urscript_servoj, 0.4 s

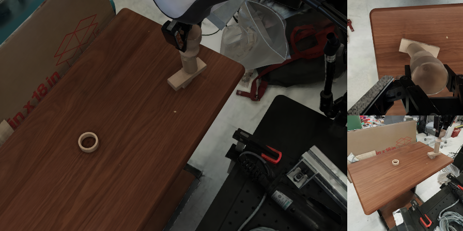R joints -22 12 4 -125 -2 137 -16, 528 -166 158, -1 0 -100, 0 100 0, 48. Camera 259 282 830, 26 -38 -89, -83 -56 0
servoj([-0.3767, 0.2062, 0.0742, -2.1892, -0.0356, 2.3984, -0.2816])
rq_move(116)

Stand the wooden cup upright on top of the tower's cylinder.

servoj([-0.3736, 0.2248, 0.0735, -2.2010, -0.0420, 2.4310, -0.2696])
rq_move(232)
